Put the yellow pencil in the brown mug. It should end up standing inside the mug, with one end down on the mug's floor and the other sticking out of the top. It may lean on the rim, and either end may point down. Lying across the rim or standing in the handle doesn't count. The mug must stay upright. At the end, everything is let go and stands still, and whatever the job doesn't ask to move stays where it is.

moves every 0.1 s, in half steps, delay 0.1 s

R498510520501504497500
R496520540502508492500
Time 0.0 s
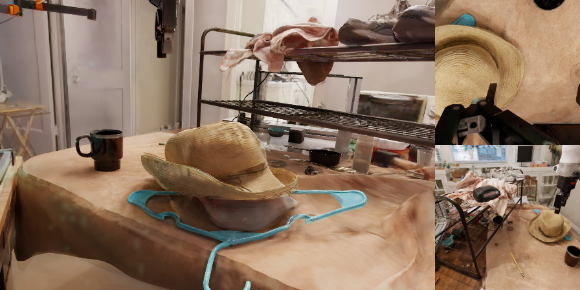C513 R470498422503600493471508595088e369392371

R493532565503512489495
R489542582503516486495
R486546585503516486500
R486548585504518484500
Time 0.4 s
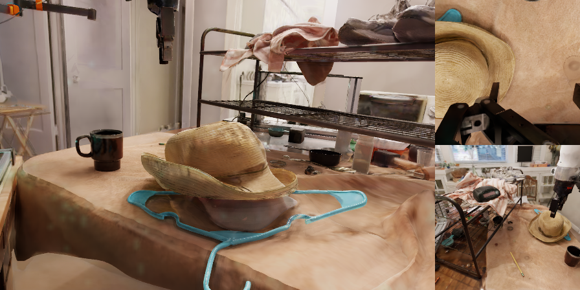C513 R469502431508599494476508597083e371392374

R490548583504518484500
R491548582503520482500
R493536558502514487500
R494536560502514487492
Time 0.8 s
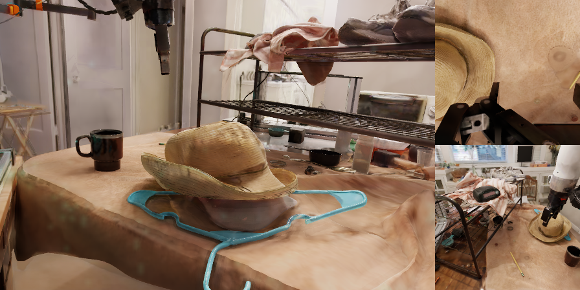C513 R468509444515599495484507598083e375392378

R496536566503516486492
R496540578504518484494
R498532562503514489500
R500534566504514488500
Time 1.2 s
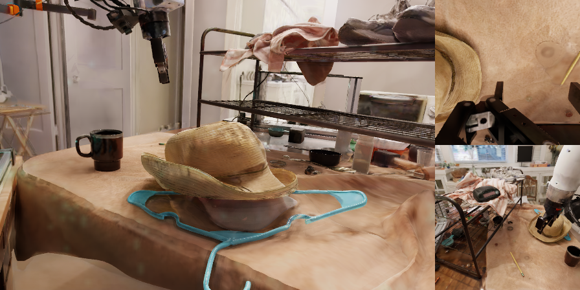C513 R466514453522597495491507599075e380392382

R503536571504516488500
R505542581505518485500
R503534563505514490500
R504540568505516490493
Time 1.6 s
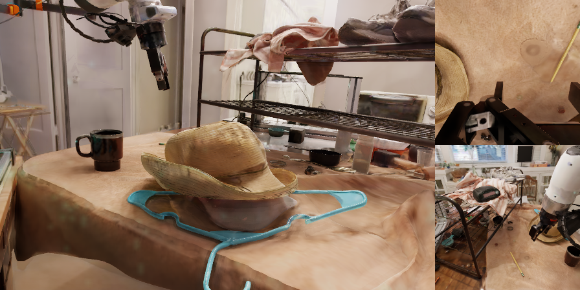C513 R464519463528596494498506600075e386393387

R505542570504516488493
R504548580505518485494
R500540566505514490500
R500548561505514492500
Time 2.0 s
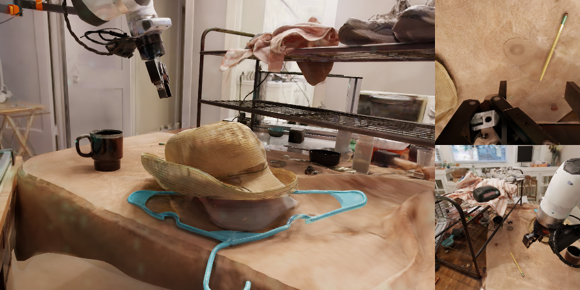C513 R464525472534594494505504600068e395395392

R502548553505514492500
R501548548502512492500
R502544541500512493500
R504536533500510493500
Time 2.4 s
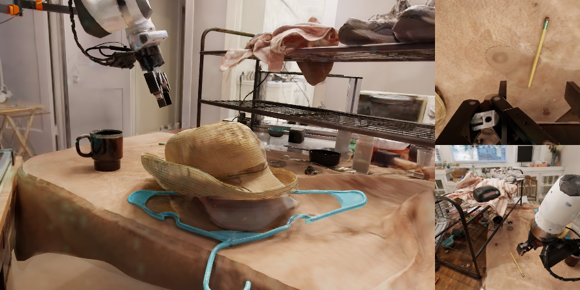C513 R463532480537593495510501599068e403399397

R507530524500510493495
R508526516499508494495
R509522511499508494500
R508518509499506494500
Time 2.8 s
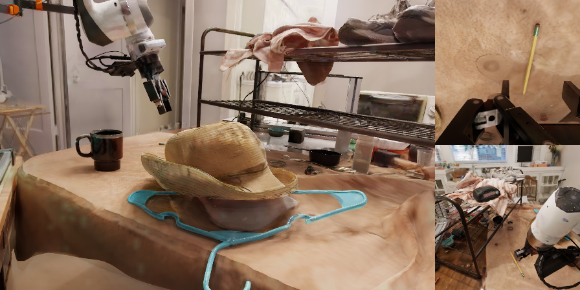C513 R462537483539592495514500599063e407402401

R508516509499506494500
R507516508499506494500
R507514508499506494500
R507510503499504494500
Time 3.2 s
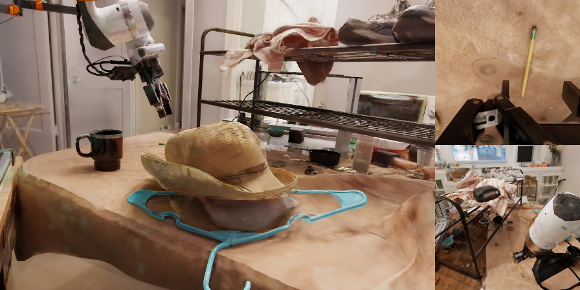C513 R463539485540592494515500599063e409403403

R505506501497502495500
R507500500
R506498499
R506498499
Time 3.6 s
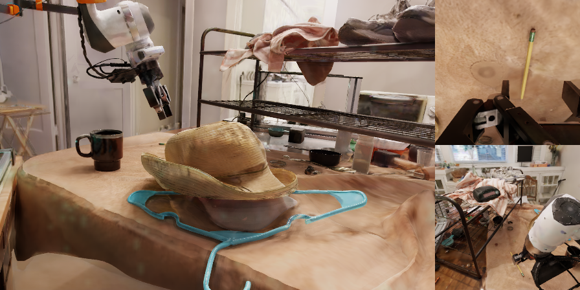C513 R462541486540591494516500599063e410404404

R506498499
R506498499
hold
hold
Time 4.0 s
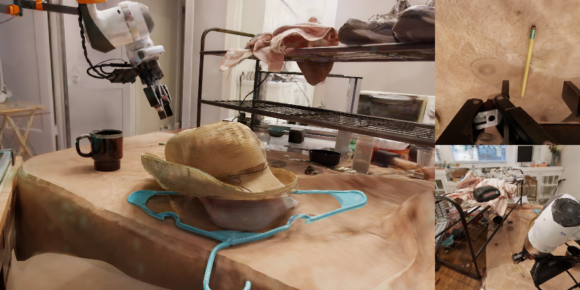C513 R463540485541591493516500599063e410404405

hold
hold
hold
R505524501501502502486
R513546502501502502486
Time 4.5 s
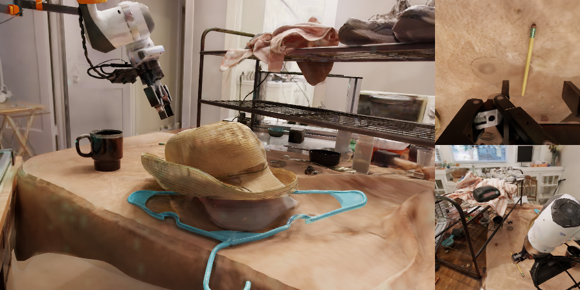C513 R464540485542591492517501599062e410405405

R518570503501502502467
R519582507501500502477
R516580511502500503479
R511566514505500504488
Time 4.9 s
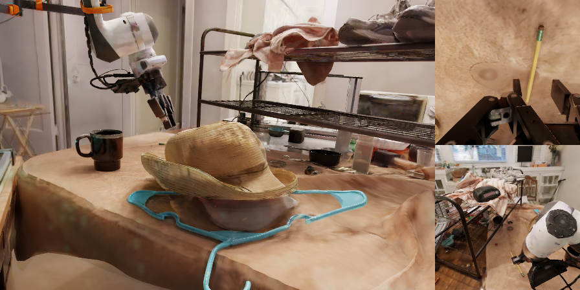C513 R466549484543590490518502598036e415409408

R509554515505500504500
R507542515
R503534512
R500528512
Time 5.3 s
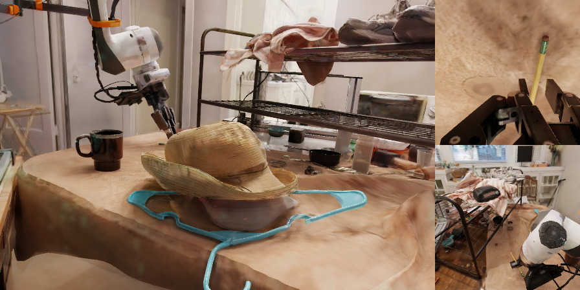C513 R468557484542590490519502598028e419414412

R499522510
R497518511
R496518509505498501500
R496518509505498501500
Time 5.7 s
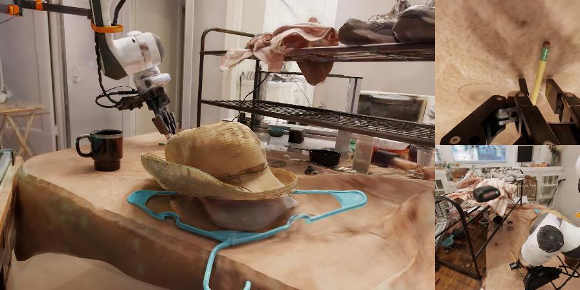C513 R469560485542590490519502598028e421416414

R494520509
R494516509505498504500
R494510509505498504500
R500500500500500500500
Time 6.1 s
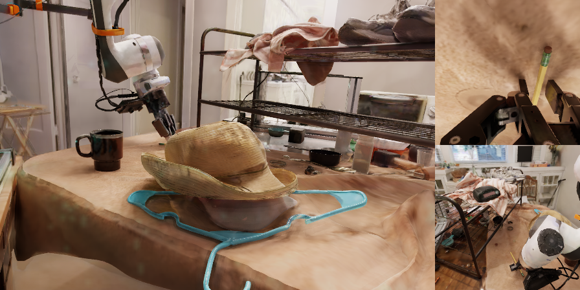C513 R469562485543590490518502598028e421417415

hold
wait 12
R499500498500500500471
R499500498500500500471
R499500498500500500474
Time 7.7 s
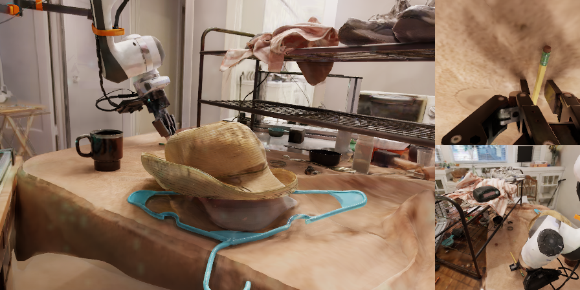C513 R469562485544589490518502598020e421417415

R499500498500500500484
R499500498500500500493
R499500498500500500493
R499500498500500500493
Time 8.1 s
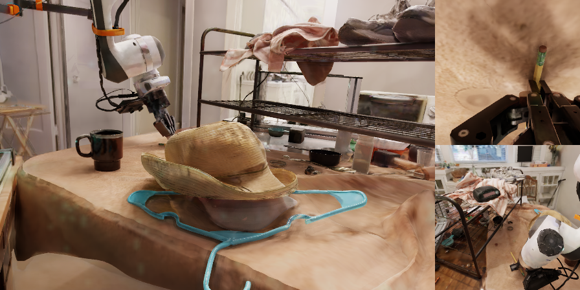C513 R469562485544589490518502598007e421417415

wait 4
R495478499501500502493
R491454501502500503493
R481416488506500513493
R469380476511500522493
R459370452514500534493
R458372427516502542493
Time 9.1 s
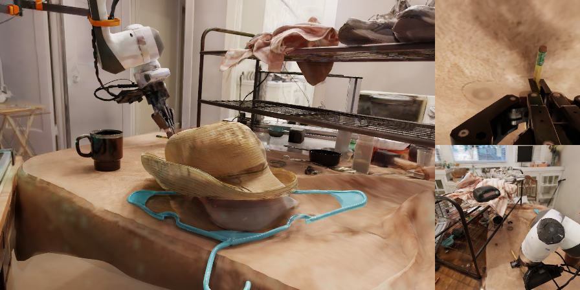C513 R466554485537593492522500598007e418412410

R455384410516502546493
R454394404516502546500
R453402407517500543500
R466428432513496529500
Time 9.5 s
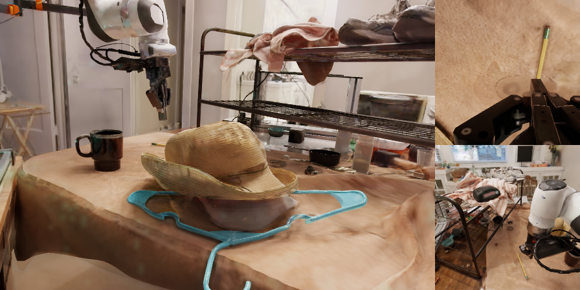C513 R460539474511599498528498596000e408401396

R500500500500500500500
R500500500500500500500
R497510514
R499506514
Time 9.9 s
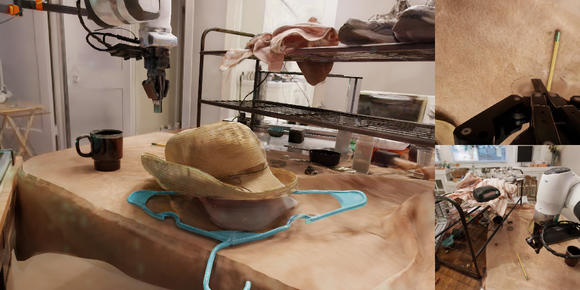C513 R458534468505600500529498596000e401397392

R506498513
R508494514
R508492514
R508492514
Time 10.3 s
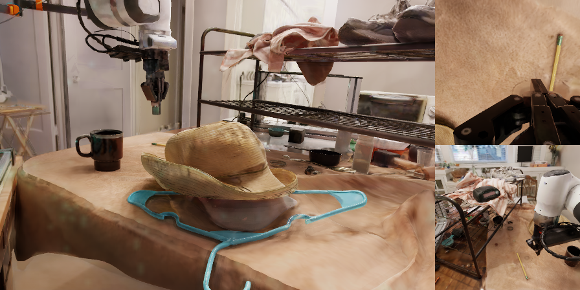C513 R457535468504600500529499596000e402397392

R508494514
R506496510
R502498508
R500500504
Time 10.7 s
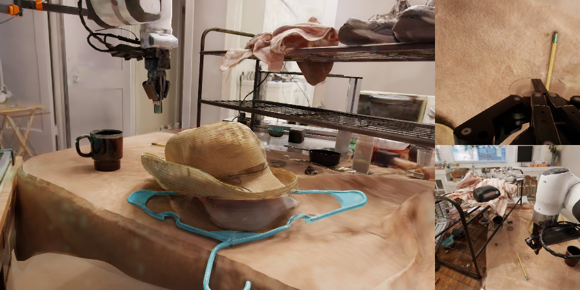C513 R458534470504600501529497596000e402397392

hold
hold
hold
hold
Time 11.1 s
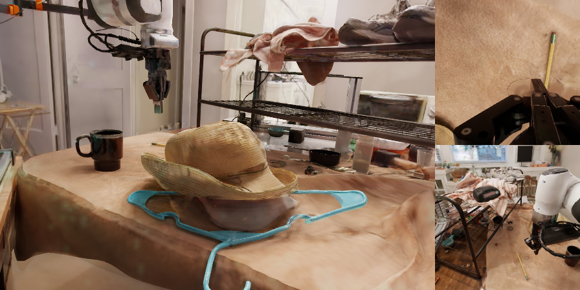C513 R458534470504600502529497596000e403397392

hold
R500508507499500494514
R500514516494500487500
R500528531489502474510
R497540546485504464500
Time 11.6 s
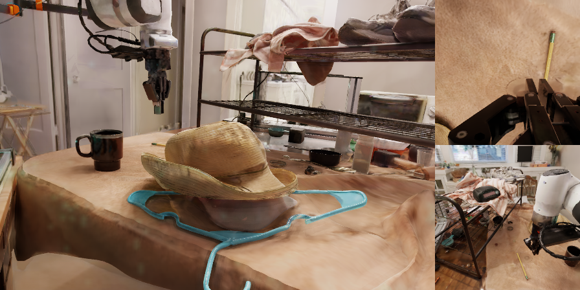C513 R459535471507600501529497596013e404398393

R498552558484506458506
R500558561483508457508
R510562550483508461513
R520560537486508469506
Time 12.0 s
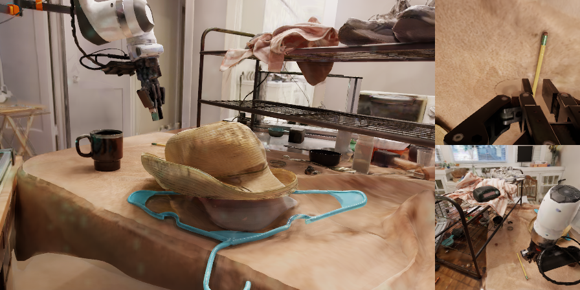C513 R456541478526596493529499596021e409402399

R528554527489508474505
R532546518491506477500
R530530510494504483500
R524524504496504486500
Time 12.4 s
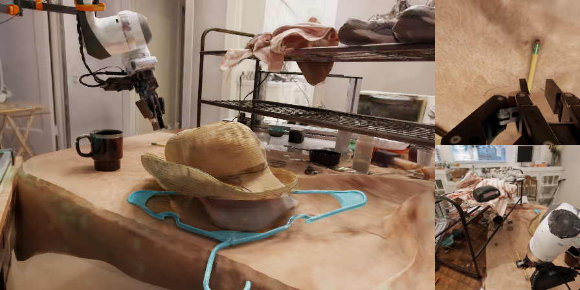C513 R457549483535593488531500595027e414407407

R522518498495504489500
R521516496497502490500
R520518495497502490500
R520518495497502490500
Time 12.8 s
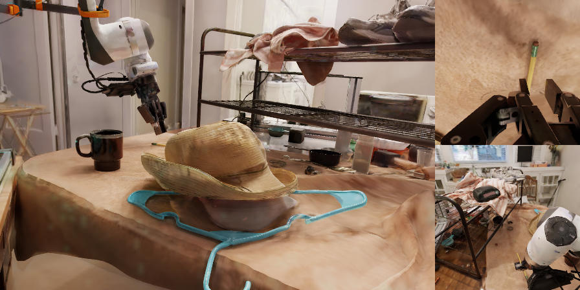C513 R459553483536592488532500595027e416410410

R519520496497502490500
R517516497498500492500
R512510497498500492500
R512506497499500491500
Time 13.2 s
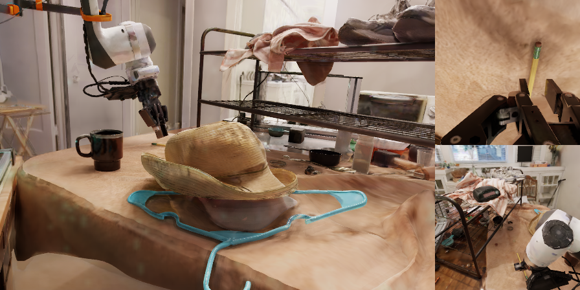C513 R460555483536592487532501595027e417411411

R511502498499500491500
R511500498499500491500
R509500499499500491500
R509500499499500491500
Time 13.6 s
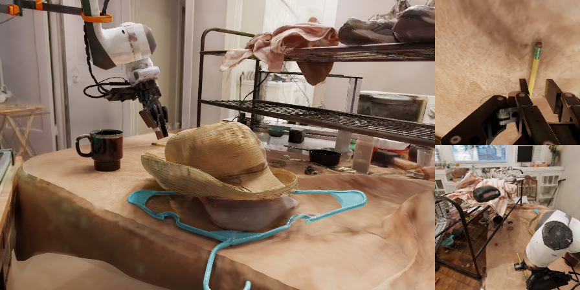C513 R460556483537592487532501595027e417412411

R506500499499502494500
R504500500
R504498500
R505498497
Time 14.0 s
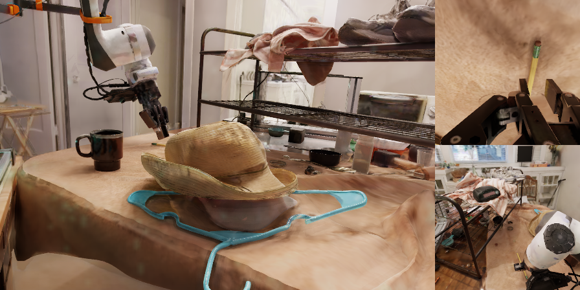C513 R461556483539591487532500595027e417412412

R502500496
hold
hold
hold
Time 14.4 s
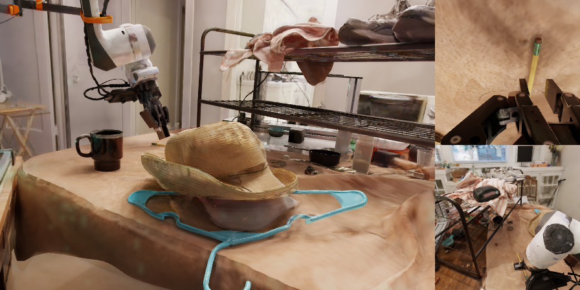C513 R461556483540591486533500595027e417412412

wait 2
R500510500
R503520501
R504526500
R505528501
R504522502
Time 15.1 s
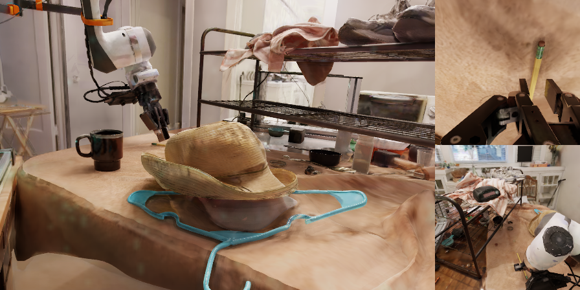C513 R461558482540590485533501595027e417413413

R503518505
R503514505
R503512505
R500512504
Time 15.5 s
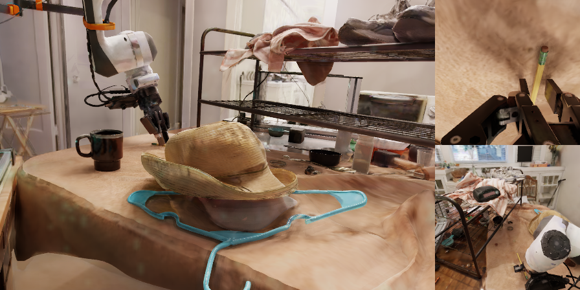C513 R462561482540590485533501594027e419415414

R500512504
R500512504
R500512504
R500510504
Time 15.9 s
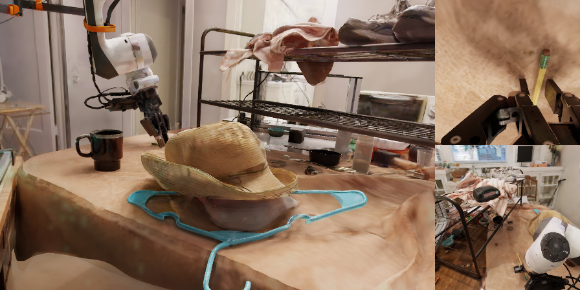C513 R462562482540590485533501594027e419415415

R499508505
R499508505
R499508505
R499508505
R499508505
R499508505
R499508505
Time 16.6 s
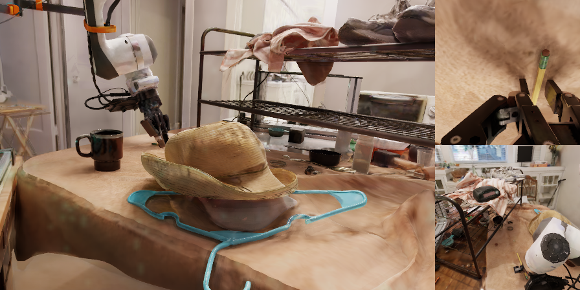C513 R462562482541590485533501594027e419416415

R498508504
R497508502
R498508501
R498508501
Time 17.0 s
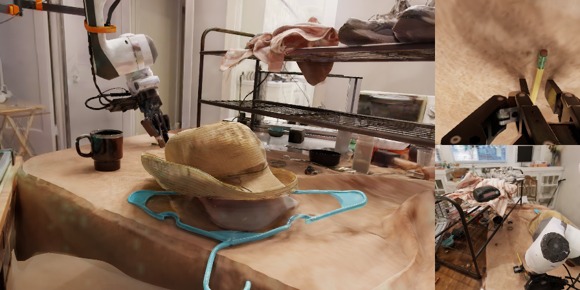C513 R462562482540590486533500595027e419416415

R498508501
R497508499
R497504499
R497500499
R497500499501498502473
R497500499501498502473
R496500498501500502475
R494496494498500501486
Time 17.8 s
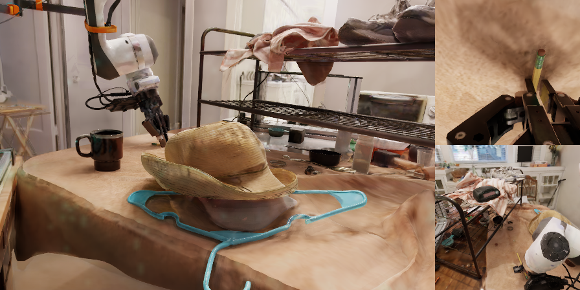C513 R462562483540590486532500595010e419416415

R494496494498500501494
R494496494498500501494
R494496494498500501494
R494494494
R494494494
R496496493
R496496493
R496496493
R496496493
R496496493
R496496493
R496496493
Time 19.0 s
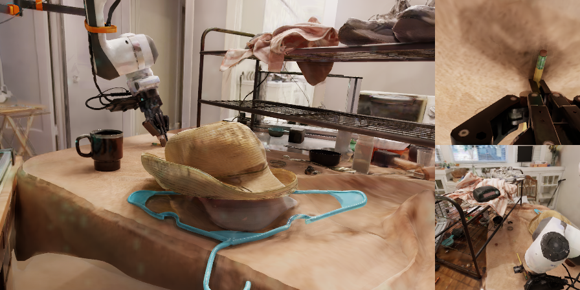C513 R462562483540591486533500595006e419416415

R497496495
R498496497
R499496498
R500496500
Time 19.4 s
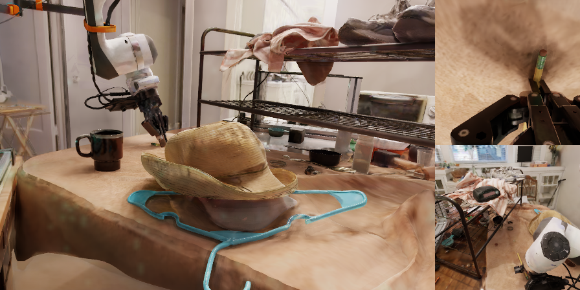C513 R462562482540591486533500595006e419415415

R503496501
R503496501
R504496502
R504496502
R504496502
R505496501
R505496501
R504498502
hold
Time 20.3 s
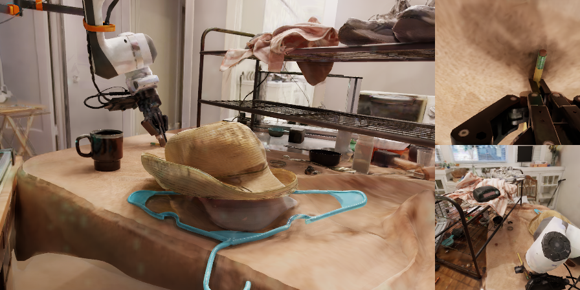C513 R462562482540591486532501595006e419415415

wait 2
R499482503
R497466502
R492434498502500503494
R486410492504500507494
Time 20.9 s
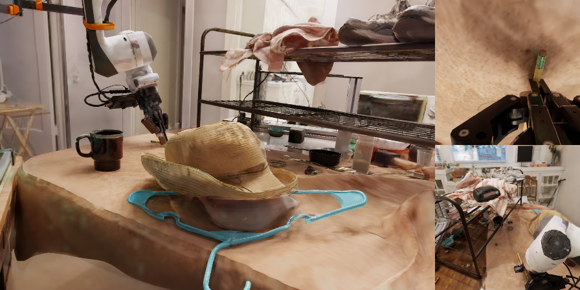C513 R461559483539591486532501595006e418413413

R477400465507500519494
R468398440511498530494
R464402421515498540494
R466408413519498542494
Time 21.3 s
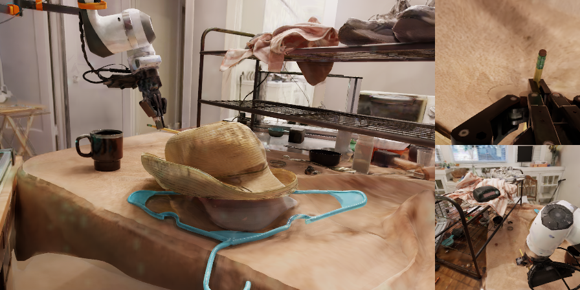C513 R458546480528595488533502594006e411405405

R466410413520498541494
R465412416521498539494
R465412419520498537494
R466412417518498538494
